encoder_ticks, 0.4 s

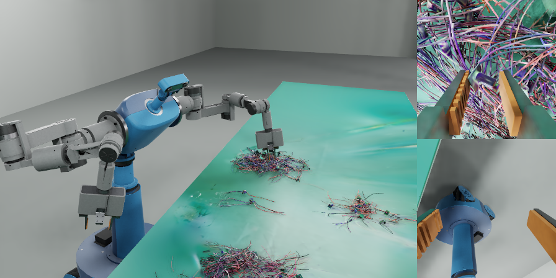R joints 59 14 -108 -73 -115 -100, 392 -489 145, -30 0 -95, -67 -72 20, 68. L joints -49 20 -99 -83 87 34, 565 526 69, 15 8 -99, -87 -46 -17, 23. Base. Camera 1284 -1182 840, -51 79 -34, 84 55 0
2716,2204,816,1221,739,912,68,1496,2270,926,1101,3033,2433,23,0,0,2048

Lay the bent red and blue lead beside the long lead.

2716,2204,816,1221,739,912,68,1449,2271,931,1080,3074,2437,16,0,0,2048
